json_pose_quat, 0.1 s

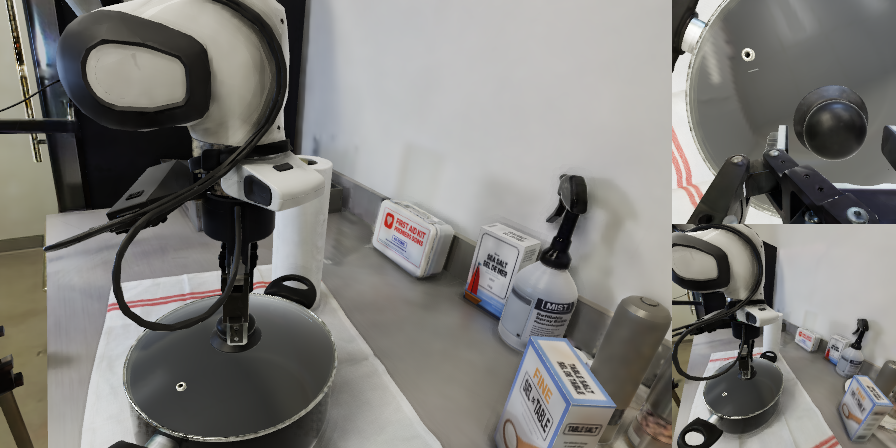R 476 -161 154, -1 0 -100, 40 92 -1, 70. Camera 337 -531 448, 54 75 -39, 83 -55 9
{"arm": {"position": [0.476, -0.161, 0.154], "rotation": [0.003, -0.204, -0.979, 0.002], "gripper": 0.070}}

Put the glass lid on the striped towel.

{"arm": {"position": [0.474, -0.160, 0.151], "rotation": [0.003, -0.199, -0.980, 0.001], "gripper": 0.062}}
